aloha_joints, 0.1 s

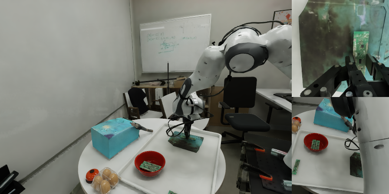R joints 26 51 -37 -118 60 149 123, 524 -154 35, 0 -3 -100, 6 -100 3, 26. Camera 302 740 590, 50 -82 -27, -86 -51 -5
[0.459, 0.886, -0.647, -2.067, 1.046, 2.606, 2.145, 0.29]

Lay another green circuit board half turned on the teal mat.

[0.426, 0.913, -0.624, -2.035, 1.066, 2.586, 2.152, 0.00]
